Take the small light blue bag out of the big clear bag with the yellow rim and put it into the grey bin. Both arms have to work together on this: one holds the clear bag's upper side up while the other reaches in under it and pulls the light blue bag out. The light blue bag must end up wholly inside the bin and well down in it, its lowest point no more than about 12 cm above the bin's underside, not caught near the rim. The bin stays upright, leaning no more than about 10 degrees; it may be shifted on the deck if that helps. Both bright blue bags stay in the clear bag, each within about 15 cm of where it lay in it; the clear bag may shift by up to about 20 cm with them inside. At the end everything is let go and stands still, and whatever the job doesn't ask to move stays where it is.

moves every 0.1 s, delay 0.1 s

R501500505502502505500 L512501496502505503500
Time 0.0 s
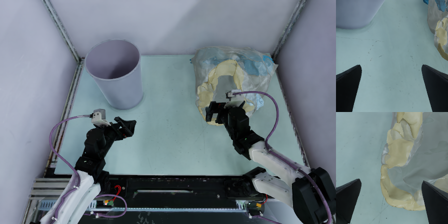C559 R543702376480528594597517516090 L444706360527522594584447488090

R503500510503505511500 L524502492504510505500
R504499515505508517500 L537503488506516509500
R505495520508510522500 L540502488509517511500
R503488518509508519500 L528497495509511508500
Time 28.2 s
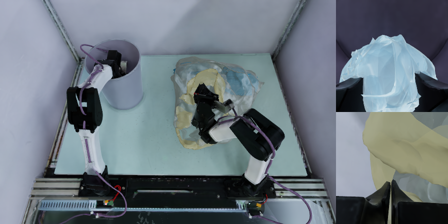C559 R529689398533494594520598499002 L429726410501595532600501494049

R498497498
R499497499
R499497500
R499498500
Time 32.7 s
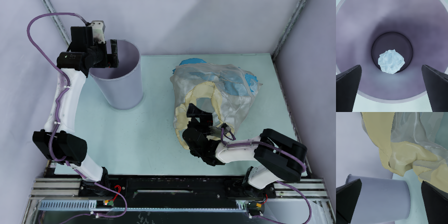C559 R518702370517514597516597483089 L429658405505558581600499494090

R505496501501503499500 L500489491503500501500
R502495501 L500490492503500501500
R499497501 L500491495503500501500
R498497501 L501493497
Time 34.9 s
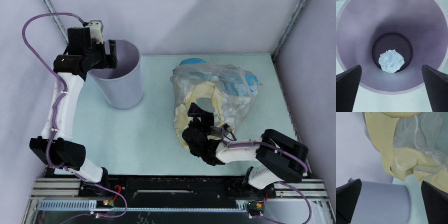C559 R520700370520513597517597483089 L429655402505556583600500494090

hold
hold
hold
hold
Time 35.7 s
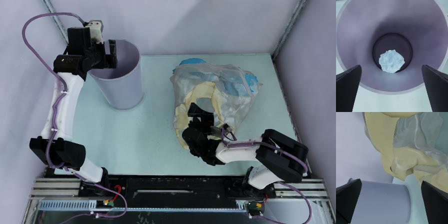C559 R520700370520513597517597483089 L429655402505555583600500494090

hold
hold
hold
hold
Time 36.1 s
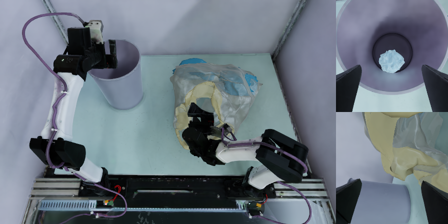C559 R520700370520513597517597483089 L429655402505555583600500494090

done
